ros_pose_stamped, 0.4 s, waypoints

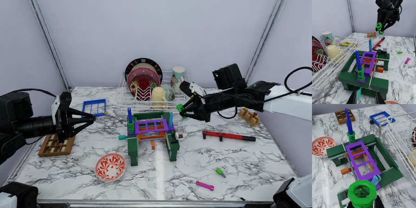R 268 -99 235, 24 79 -56, 96 -29 0, 22. L 201 221 259, 43 -88 -19, -90 -42 -7, 24. Camera -186 11 652, 77 -1 -64, 0 -100 2
right_pose: {position: {x: 0.2682, y: -0.0985, z: 0.2350}, orientation: {x: -0.710, y: -0.528, z: -0.374, w: 0.278}}
right_gripper: {position: 0.0215}
left_pose: {position: {x: 0.2015, y: 0.2210, z: 0.2586}, orientation: {x: 0.639, y: -0.433, z: 0.549, w: 0.320}}
left_gripper: {position: 0.0239}

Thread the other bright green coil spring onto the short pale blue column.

right_pose: {position: {x: 0.2962, y: -0.0686, z: 0.2718}, orientation: {x: -0.591, y: -0.477, z: -0.500, w: 0.416}}
right_gripper: {position: 0.0000}
left_pose: {position: {x: 0.2011, y: 0.2206, z: 0.2589}, orientation: {x: 0.639, y: -0.434, z: 0.547, w: 0.324}}
left_gripper: {position: 0.0244}
